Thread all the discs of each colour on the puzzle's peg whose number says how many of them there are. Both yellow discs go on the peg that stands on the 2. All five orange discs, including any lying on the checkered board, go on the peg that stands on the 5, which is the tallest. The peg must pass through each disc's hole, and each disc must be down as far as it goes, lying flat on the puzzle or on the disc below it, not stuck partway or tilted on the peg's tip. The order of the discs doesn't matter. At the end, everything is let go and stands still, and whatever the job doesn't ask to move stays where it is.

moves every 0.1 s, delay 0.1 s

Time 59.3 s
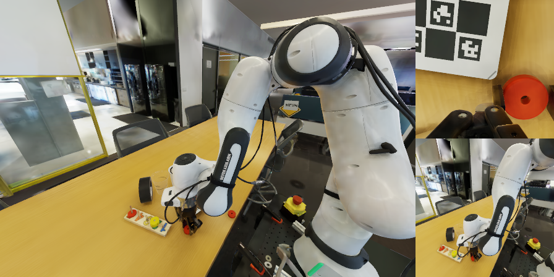C526 R484657345500600500575500434036e551500340

R496473501500503500490
R492460502500506500490
R476450506500510499490
R462445510500512498490
R445449512500514498490
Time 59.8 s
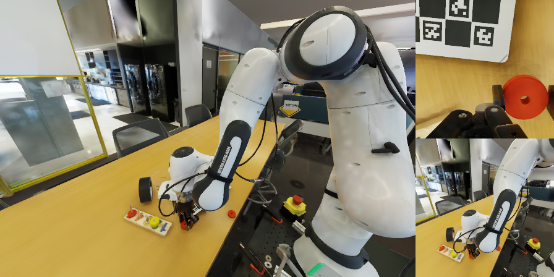C526 R479649346498600500571501430036e554497339

R435456513499516498490
R428468512498517498490
R423478511497517498490
R418489510496517498490
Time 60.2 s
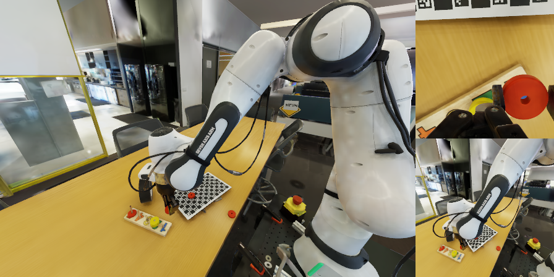C526 R462634353498600503560504420036e554496337

R416497511496518497490
R418504511496517497490
R421508511496516497490
R432512508496514497490
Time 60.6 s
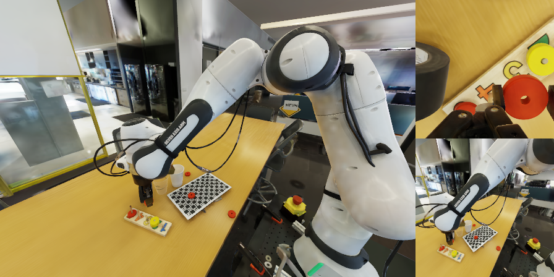C526 R440630357498600504546504411036e544505340

R441514507496512498490
R455516504496509498490
R465517501496507498490
R478517499496505498490
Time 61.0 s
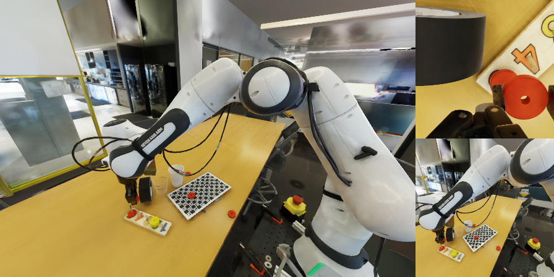C526 R426633361498600503537504407036e535516341

R486517497497504497490
R493514495497503497490
R496512495497502497490
R497507494497501498490
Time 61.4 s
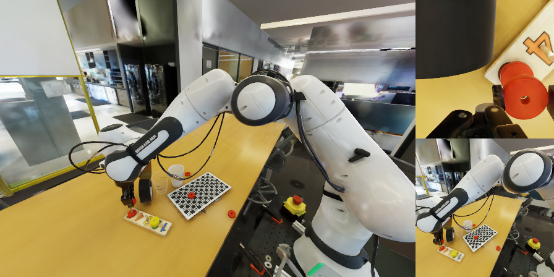C526 R421637362498600503533503406036e530523342

R498503495497501498490
R499501495497501498490
R499500495497501498490
R499501495497501498490
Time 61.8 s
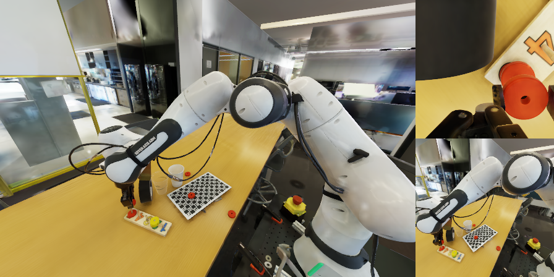C526 R420639362498600502533503406036e530524342

R500501495497501498490
R499501495
R499501496
R499501498
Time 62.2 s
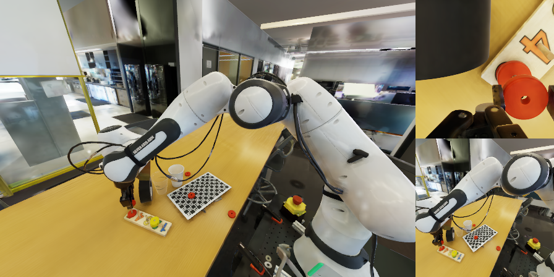C526 R420639361500600501532501405036e529525342

hold
hold
hold
hold
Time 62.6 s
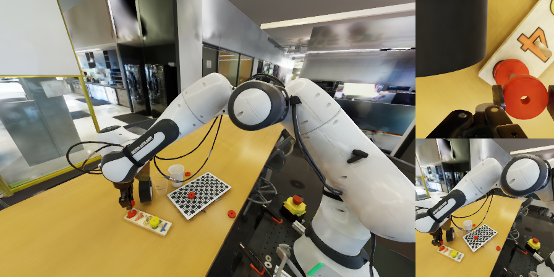C526 R420639360500600500532500405036e529525342

hold
hold
hold
R499502500
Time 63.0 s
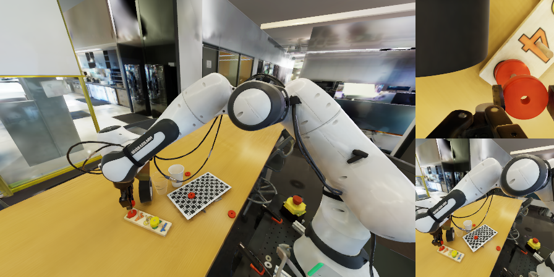C526 R420639361500600500532500405036e529525342

R497504501
R496505501
R497505501
R497504500
R498502500
R498501500
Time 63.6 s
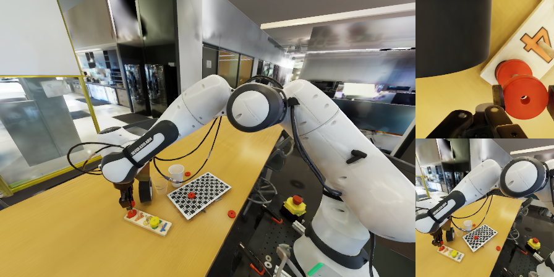C526 R420641361500600500532500405036e528526342

hold
hold
hold
R498501500
hold
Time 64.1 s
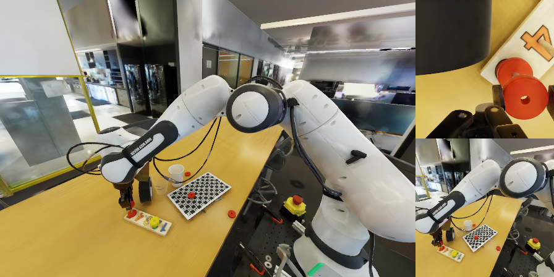C526 R419641361500600500532500405036e528527342

hold
hold
hold
hold
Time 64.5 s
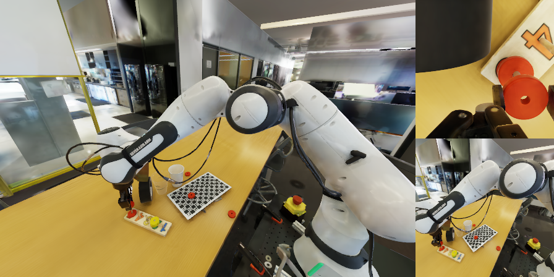C526 R419641361500600500532500405036e528527342

hold
R501500501
R501501501
R501502501
R501503500
R501503500
R500504500
R500505500
R500505500
R500506500
R500507500
R501510500
R501513500
R501514500
R501517500
R501520499
R500500500
R500500500
R498494501
R498494501
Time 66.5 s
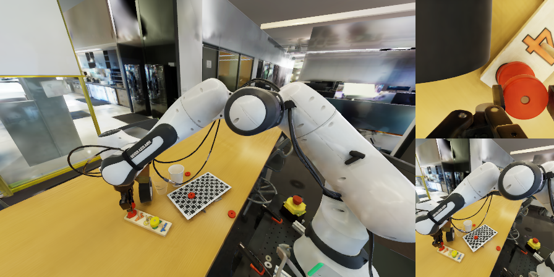C526 R419643361501600499532499405036e527528342

R500496500
R501496500
R501496499
R500499499
R500502499
R500503499
R500506500
R500509500
R500510500
R499512500
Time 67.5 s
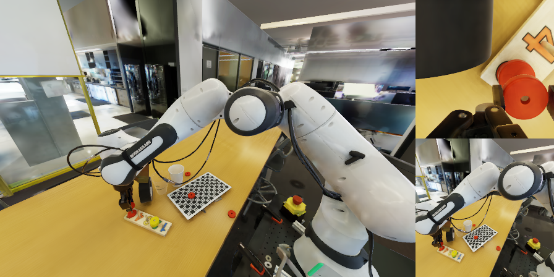C526 R419643361501600499532499405036e527529342

R498513500
R497512501
R497512501
R496513501
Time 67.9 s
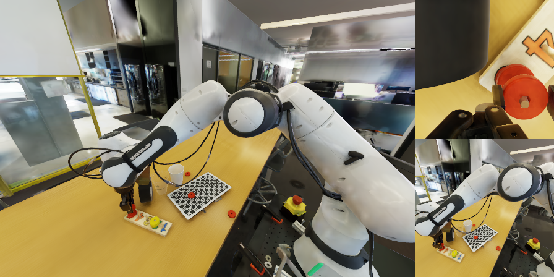C526 R420645360502600499532498405036e527530342

R496512502
R496512502
R496513502
R496513502
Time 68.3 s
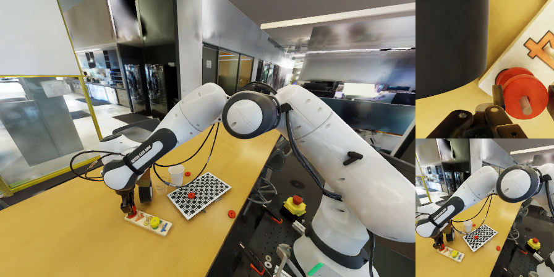C526 R420647360502600499532498405036e526531343

R496511502
R495508502
R495505502
R495504502
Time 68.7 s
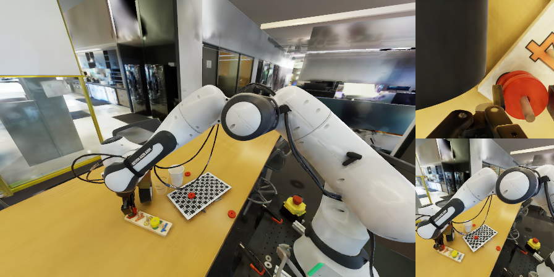C526 R420650360502600499532498405036e526532343

R495504503
R495504503
R496504503
R498503502
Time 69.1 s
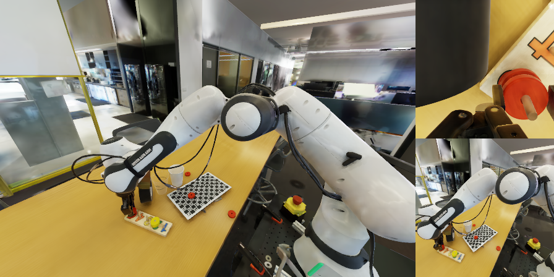C526 R419650360501600499532499405036e526532343

R498502501
hold
hold
hold
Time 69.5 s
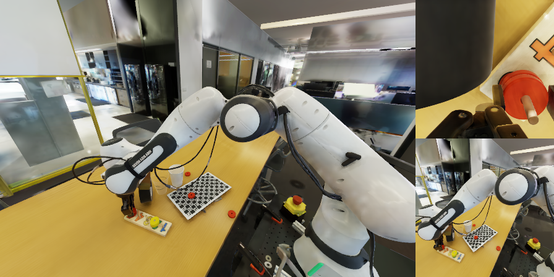C526 R419651361500600500533500406036e525533343

hold
hold
hold
R501499500500500499518
R501499500500500499518
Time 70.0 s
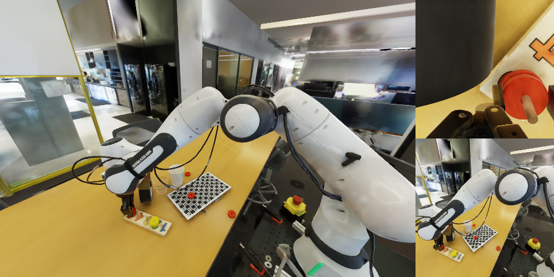C526 R419651361500600500532500405036e525533343

R501499500500500499518
R502499500500500499512
R502493500
R502487500
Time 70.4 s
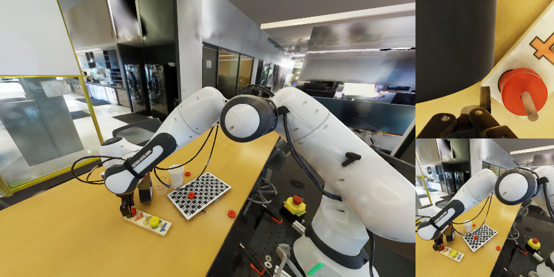C526 R418650361500600500532500405054e525533343

R503471499
R504456499
R506442498
R507432496
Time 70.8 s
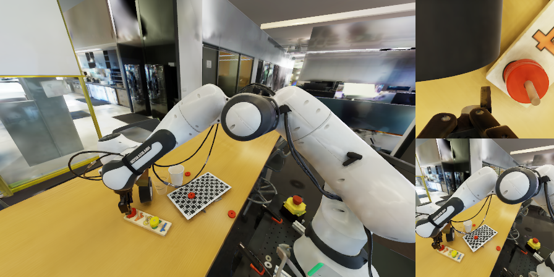C526 R417645362499600501532501405054e526531342

R515440494
R523452492497500498500
R542471493496500498500
R560485493495500498500
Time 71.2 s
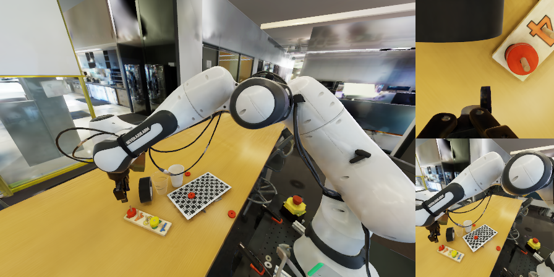C526 R417629363499600503532503405054e530522341

R579494498495500498500
R591497502495500499500
R598499508495499499500
R601499513495498499500
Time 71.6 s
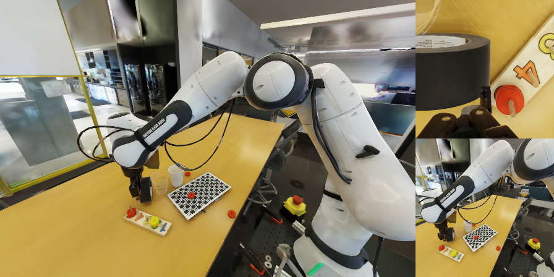C526 R434629366502600501531501405054e539512342

R598501519495498500500
R594503524496498500500
R585507527496498501500
R577510529496498501500
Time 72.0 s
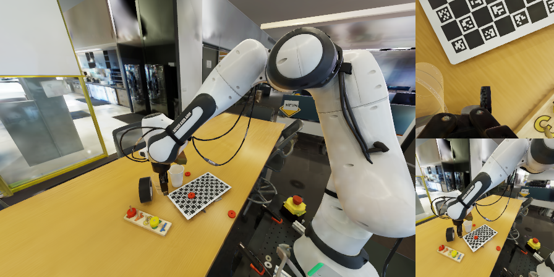C526 R459632375505600499530497405054e551502344

R562511525497498501500
R550512522497498501500
R535511514498498502500
R525510509498498502500
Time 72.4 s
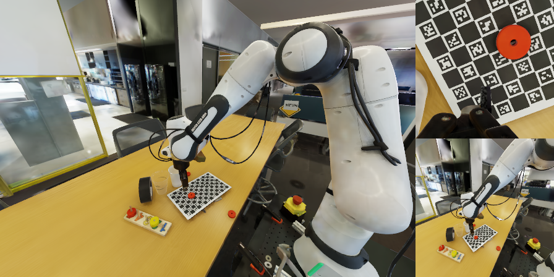C526 R475636385507600497530495405054e557499347

R517509502498498502500
R512510499498498502500
R507510497498498503500
R505510496498498503500
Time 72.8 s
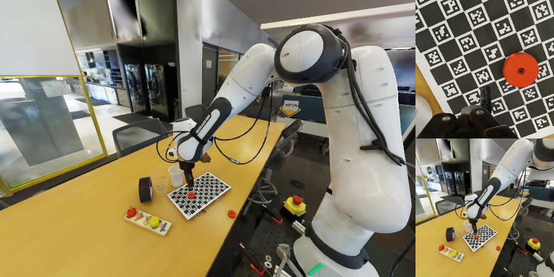C526 R481640389507600497530495405054e558499349

R504507496498498502500
R503504496498498502500
R503502497499498502500
R502501497499498502500
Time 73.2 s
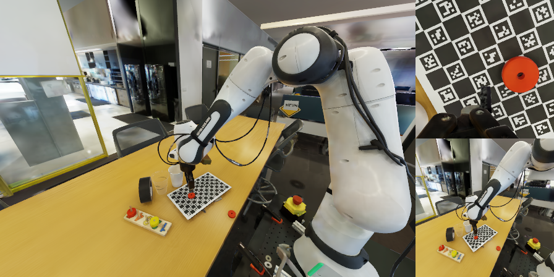C526 R482642388507600496530494405054e557500349

R502500497499498502500
R502500497499498502500
R503500497499498502500
R503500497
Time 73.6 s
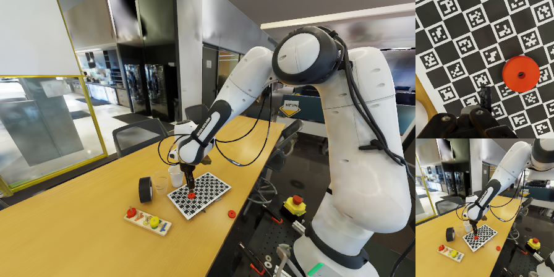C526 R482643388506600497532495405054e558500349

R502499498
R501497498
R500496498
R500496498
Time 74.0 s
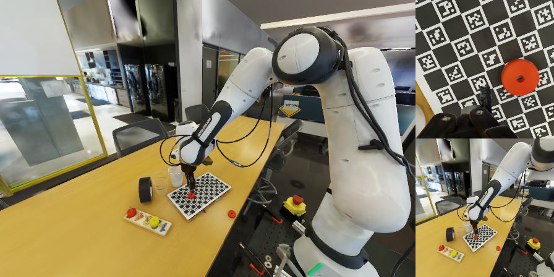C526 R483643388505600496532494406054e558500350

R500496498
R501497499
R501498499
hold
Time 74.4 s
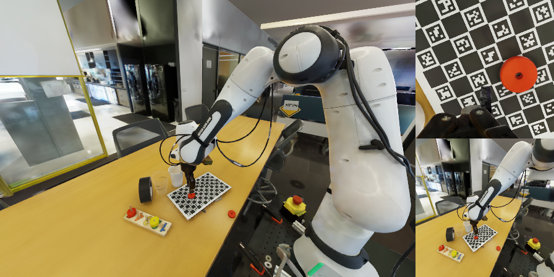C526 R482642388505600496533495406054e558499349

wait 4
R500509500
R499516500
R499521501
R497520502
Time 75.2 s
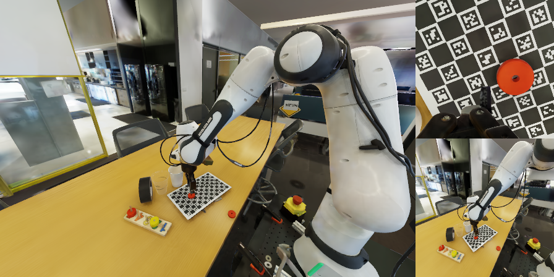C526 R483643387505600495533494406054e558499349

R497521503
R498520504
R498519505
R499519505
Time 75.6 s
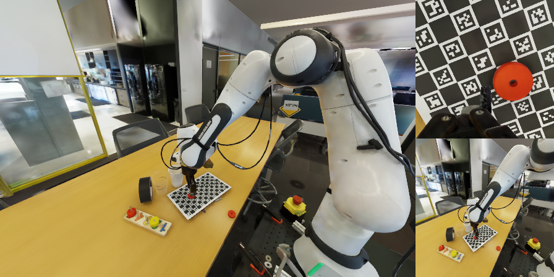C526 R483647386505600494533493406054e557501351

R499519505
R500519505
R500518505
R499515506
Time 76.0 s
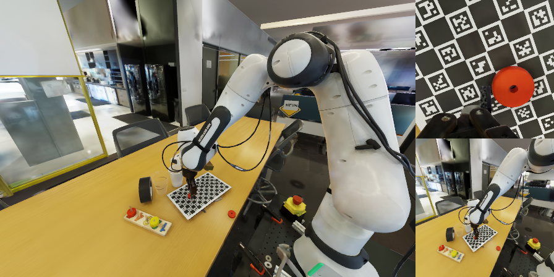C526 R484649385504600494532493406054e556502352

R499513506
R498510507
R498509507
R498509507
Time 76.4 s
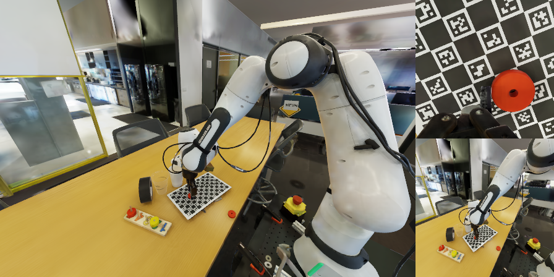C526 R484651385504600493532492406054e556503352

R498509507
R498508506
R497507504
R496504502
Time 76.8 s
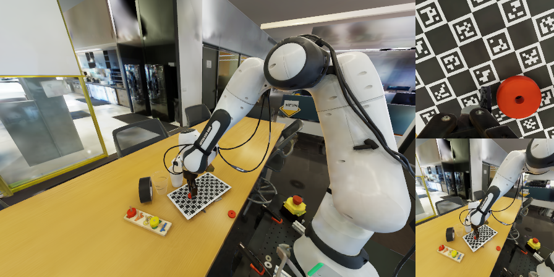C526 R485652387505600495533494406054e555503353

R496501501
R497499501
R499498501
hold
